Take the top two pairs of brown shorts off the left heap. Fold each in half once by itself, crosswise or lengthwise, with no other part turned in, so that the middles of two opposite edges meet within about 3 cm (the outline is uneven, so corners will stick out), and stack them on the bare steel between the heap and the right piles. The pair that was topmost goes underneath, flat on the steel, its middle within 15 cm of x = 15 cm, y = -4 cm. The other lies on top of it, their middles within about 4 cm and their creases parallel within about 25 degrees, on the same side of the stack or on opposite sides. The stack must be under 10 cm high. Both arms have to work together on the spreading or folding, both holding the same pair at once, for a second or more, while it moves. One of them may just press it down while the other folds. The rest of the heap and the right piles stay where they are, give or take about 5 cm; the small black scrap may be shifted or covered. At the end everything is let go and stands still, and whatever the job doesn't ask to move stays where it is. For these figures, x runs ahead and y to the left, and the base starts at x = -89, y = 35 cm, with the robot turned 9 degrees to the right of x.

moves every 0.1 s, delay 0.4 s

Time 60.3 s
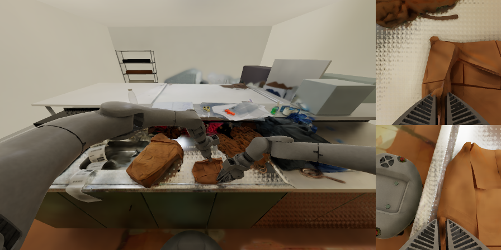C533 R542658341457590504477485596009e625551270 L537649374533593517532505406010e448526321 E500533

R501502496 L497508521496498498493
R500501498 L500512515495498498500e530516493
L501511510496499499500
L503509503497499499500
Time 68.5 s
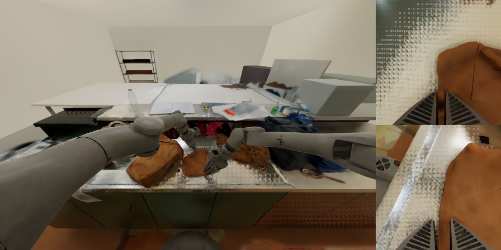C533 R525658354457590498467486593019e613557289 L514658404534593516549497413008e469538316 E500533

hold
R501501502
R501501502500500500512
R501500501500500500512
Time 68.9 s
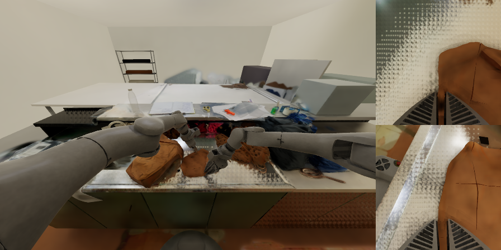C533 R524658354456590499467485593012e613557289 L514658403534593516549497413008e469538316 E500533

R499500500500500500507
hold
hold
hold
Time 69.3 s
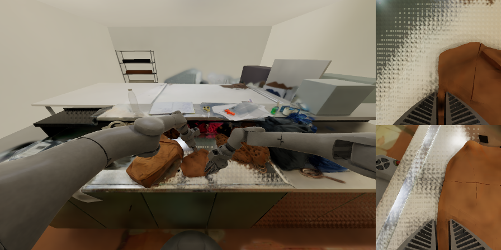C533 R525658355457590499467485593019e613557289 L514658403534593516549497413008e469538316 E500533

R500494499
R501488497
R502481497
R502477496
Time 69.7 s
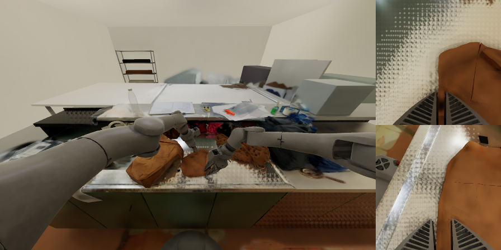C533 R525658355457590499467485593022e613557289 L514658403534593516549497413008e469538316 E500533

R501483498500502500506
R502491500500504500506
R502496505502514499506
R503497509504525497500
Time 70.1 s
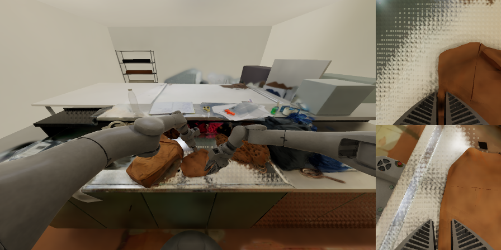C533 R525653353457590499466485593022e614555288 L514658403534593516549497413008e469538316 E500533

R506501508505536495505
R509503508506544494500e489528498
R512507506506551493506e461564505 Le495499502
R513515497505556492500e441570516 Le495499502
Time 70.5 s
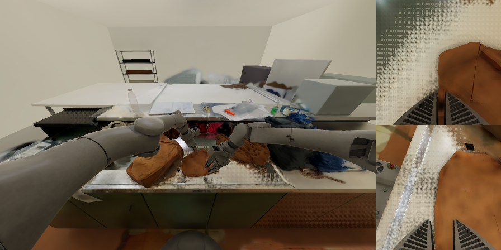C533 R525649355458590508480483596028e616554287 L514658403534593516549497413008e469538316 E500533

R527516497506564489505e466463558 Le494499502
R517508496504553490500e470446562 Le494499502
R535494514508569485500e428357604 Le494499502
R557491524509581480500e389333611 Le494499503
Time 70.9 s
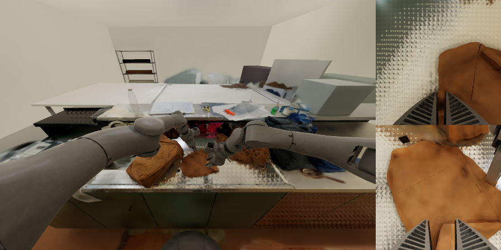C533 R526646365472589536530473592033e613560287 L514658403534593516549497413008e469538316 E500533

R599488546511594471500e358330601 Le494499503
R640491566512594462500e360347578 Le493499503
R668491586516591456500e368372554 Le493499503
R678488603520580455500e393405531 Le493499503
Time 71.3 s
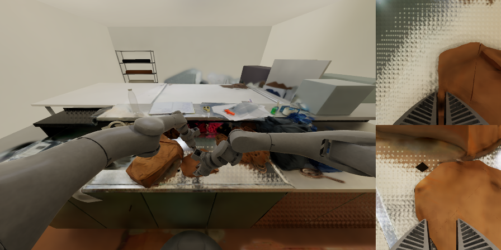C533 R503652353468588535550484585036e603556298 L514658403534593516549497413008e469538316 E500533

R663482603522565460500e422440515 Le493499503
R623478583520546470500e449470506 Le493499503
R556480544512521486500e475489502 Le493499503
R511492513504504497500 Le493499503
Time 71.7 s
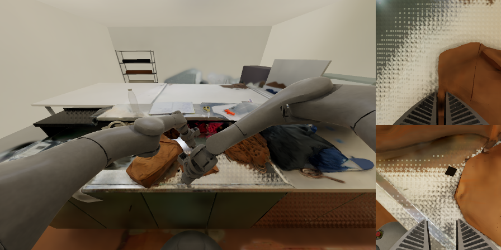C533 R498654344487594533578489561036e581529318 L514658403534593516549497413008e469538316 E500533

R504498502 Le493499503
R504499502 Le493499503
R504500502 Le493499503
R505500501 Le493499503
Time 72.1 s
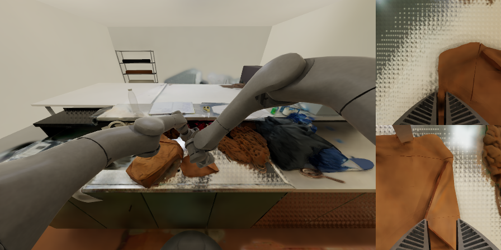C533 R533649367533583544589456516036e564516321 L514658403534593516549497413008e469538316 E500533

R503499501 Le493499503
Le493499503
Le493499503
Le493499503
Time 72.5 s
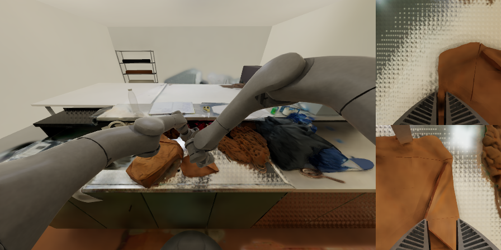C533 R534649367533583545589456515036e563516321 L514658403534593516549497413008e469538316 E500533

R498503500498500500500 L500500500500500500493
R496505500496500500500
R490509498493499501500e489499500
R486512496490499501500e487501501
R489509500492498500500
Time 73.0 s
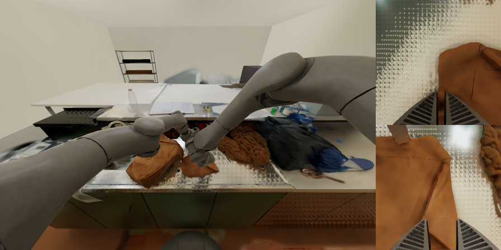C533 R534649367534583544588456514036e563516321 L514658403534593516549497413008e469538316 E500533

R489509499493498501500
R491508496494499501500
R494505496496499501500
R495504496
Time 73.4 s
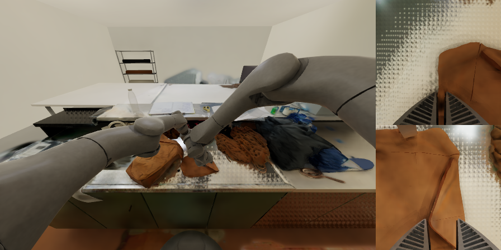C533 R532651367534587536588457518036e560516321 L514658403534593516549497413008e469538316 E500533

R496503496
R496503497
R496503497
R498502498
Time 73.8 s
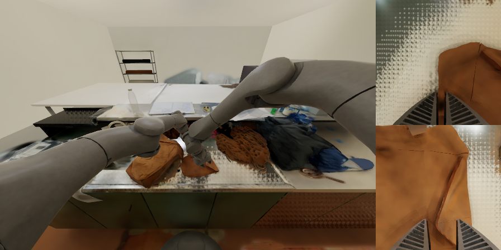C533 R530653367534589532588459522036e559518321 L514658403534593516549497413008e469538316 E500533

hold
hold
R499501500
R499502500
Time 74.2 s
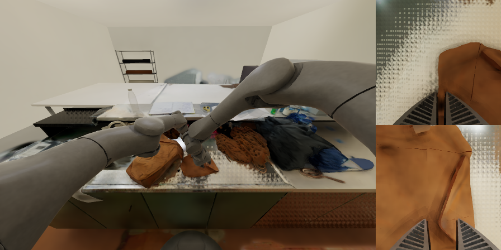C533 R530654367533589531588459523036e559518321 L514658403534593516549497413008e469538316 E500533

R500503500
R500503501
R500503502
R500503501
R501503501
R501503502
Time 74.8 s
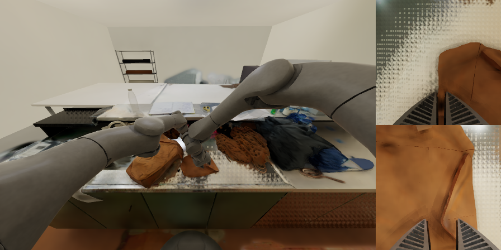C533 R529655366533589531589460523036e559519321 L514658403534593516549497413008e469538316 E500533

R502503502
R502503501
R502503501
R502503502
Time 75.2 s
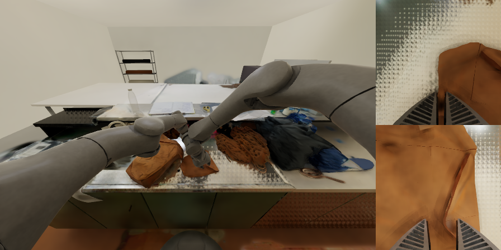C533 R529655366532590530589460523036e559520321 L514658403534593516549497413008e469538316 E500533

R503503503
R503503503
R502503502
R500500500
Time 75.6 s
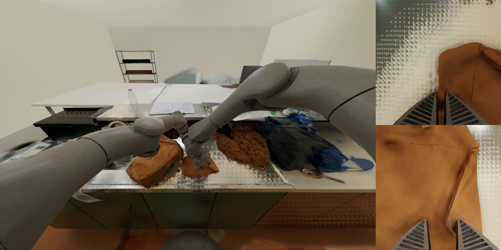C533 R529656366532590530589460523036e559520321 L514658403534593516549497413008e469538316 E500533

R500500500
hold
hold
hold
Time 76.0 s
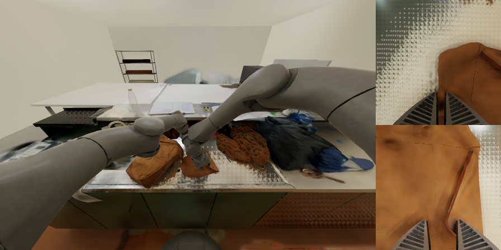C533 R529657366532590530589460523036e558521321 L514658403534593516549497413008e469538316 E500533

R503499502
R505499503
R508498505
R510498506
R511498505
R512498504
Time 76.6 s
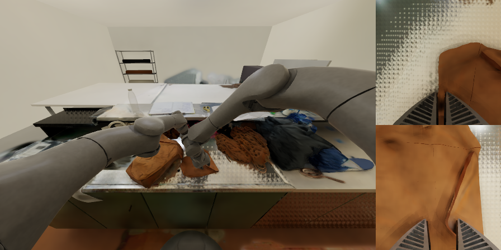C533 R529657366532589531589460523036e558521321 L514658403534593516549497413008e469538316 E500533

R511496504
R509494504
R508491504
R508490504
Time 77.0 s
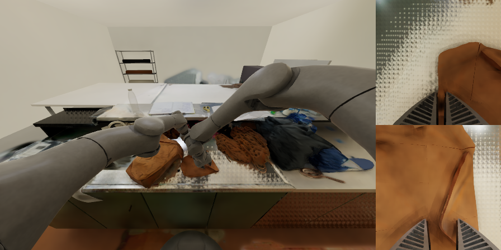C533 R531657367532589531589460523036e560520321 L514658403534593516549497413008e469538316 E500533

R508489504
R507488504
R509486504
R511486504
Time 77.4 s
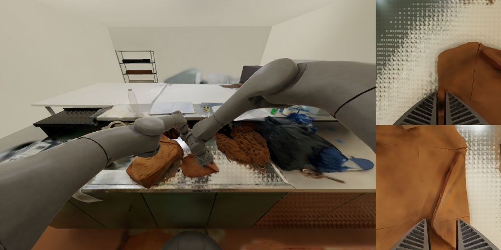C533 R534655368532589531589460523036e562518321 L514658403534593516549497413008e469538316 E500533

R514485505
R517485506
R522487509
R525488510
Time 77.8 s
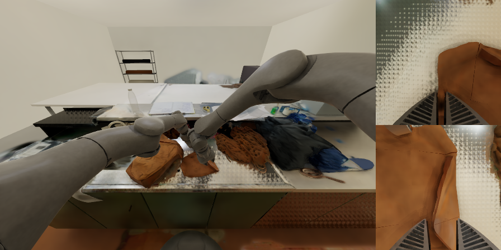C533 R536650369532589531589460523036e564514321 L514658403534593516549497413008e469538316 E500533

R528492510
R529496510
R527499509
R524500508
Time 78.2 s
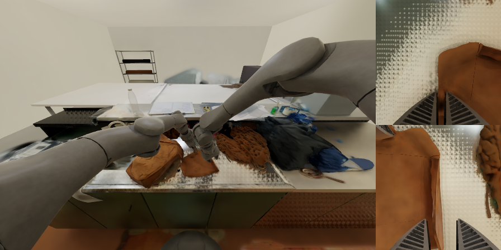C533 R543645371533589531589460523036e569509319 L514658403534593516549497413008e469538316 E500533

R521503508
R520505508
R514505505
R508504501
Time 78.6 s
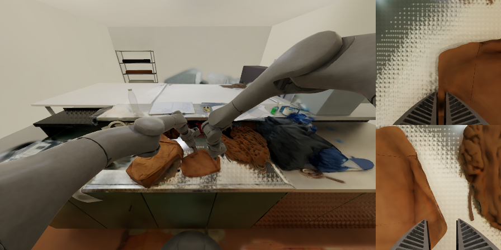C533 R553645374533589531589460523036e575507318 L514658403534593516549497413008e469538316 E500533

R504502500
R504502500
R503501500
R503501500
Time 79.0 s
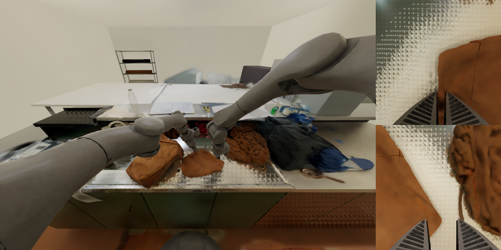C533 R558646377532589531589460523036e577507317 L514658403534593516549497413008e469538316 E500533

R502501500
hold
hold
hold
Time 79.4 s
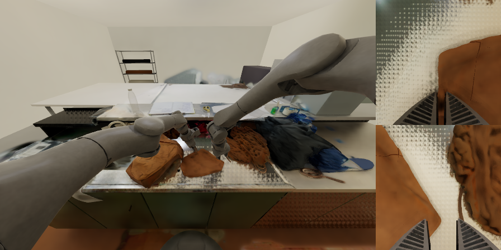C533 R559646377533589531589460523036e578508317 L514658403534593516549497413008e469538316 E500533

R496499495499492501500
R492497489499484503500
R488494483498476506496
R484492482497470507500
R481491480497467508493
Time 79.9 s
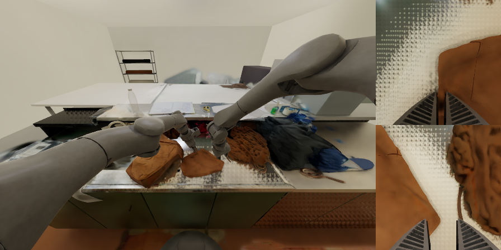C533 R559647377532589532588460525036e579507317 L514658403534593516549497413008e469538316 E500533

R480492479497465509500e542491475
R479493482497467509500e543501475
R483496483497469508500
R484500487497470507500
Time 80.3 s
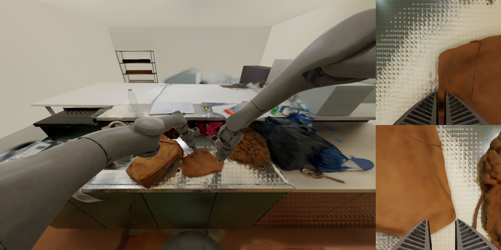C533 R553646370512592536574468559032e587500312 L514658403534593516549497413008e469538316 E500533

R479501491497471508500e523515487
R478507495498470508500e523527491
R480515493497470509500
R479517492496472508500
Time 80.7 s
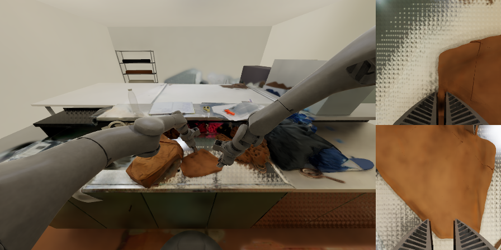C533 R545646362484594530539478590029e601499304 L514658403534593516549497413008e469538316 E500533

R481517492497474507500
R484513494498481506500e504534504
R487510495498487504500e505531500
R495507496499495502500
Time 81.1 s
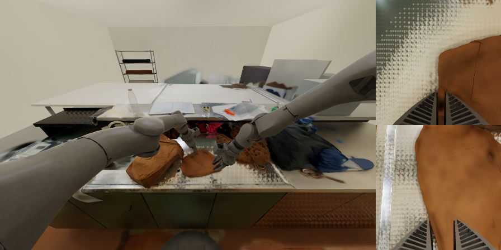C533 R537649359465593514497484599029e607507301 L514658403534593516549497413008e469538316 E500533

R495502498
R495498501
R495498501
R495498501
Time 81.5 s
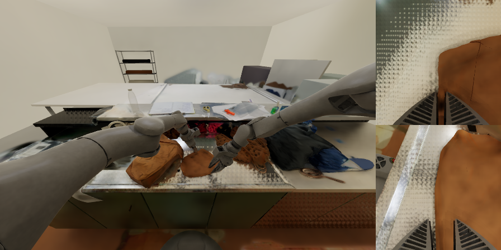C533 R533655357458591502474486595029e607518303 L514658403534593516549497413008e469538316 E500533

R495498501
R495498501
R497499500
hold
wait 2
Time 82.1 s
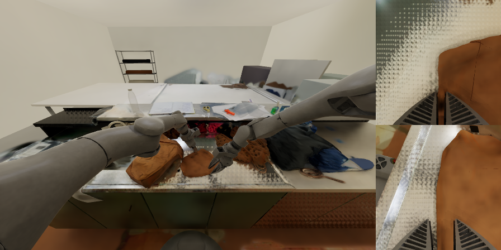C533 R532655356457590502473486595029e607519303 L514658403534593516549497413008e469538316 E500533

hold
R500502498
R500505496
R501508496
R502509497
R502509498e503511498
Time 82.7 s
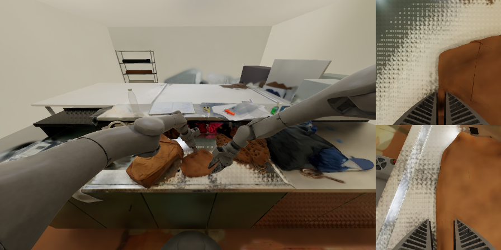C533 R531655356457590502473485595029e607519303 L514658403534593516549497413008e469538316 E500533

R502508500e503511498
R505507499
R505504499
R504502500
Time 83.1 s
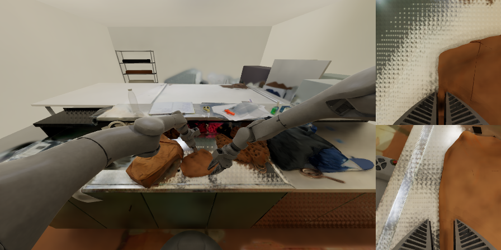C533 R530657355456590502473485595029e607520303 L514658403534593516549497413008e469538316 E500533

R504502500
R503501500
R503501500
R502501500
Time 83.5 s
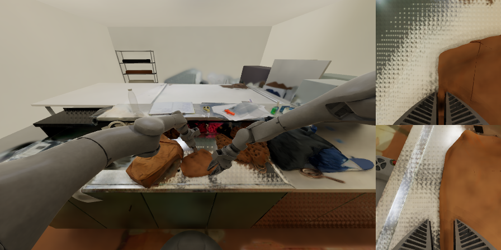C533 R530658355456590502473485595029e608522303 L514658403534593516549497413008e469538316 E500533

hold
hold
R501502501
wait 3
R499505501
